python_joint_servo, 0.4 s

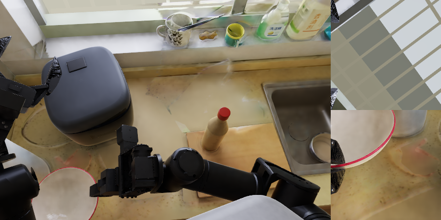R joints -40 -10 67 -103 -133 18 -69, 278 224 107, -2 59 -80, 2 -80 -59, 6. L joints -7 16 16 -129 -18 23 -35, 578 310 405, 97 -22 9, -12 -78 -61, 92. Camera 149 34 821, 48 -4 -88, -8 -100 0
right.servo_j([-0.705, -0.176, 1.163, -1.797, -2.315, 0.311, -1.201])
right.gripper.move(0.006)
left.servo_j([-0.117, 0.272, 0.282, -2.257, -0.316, 0.402, -0.617])
left.gripper.move(0.092)

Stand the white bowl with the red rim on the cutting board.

right.servo_j([-0.611, -0.464, 1.105, -2.102, -2.332, 0.221, -1.210])
right.gripper.move(0.000)
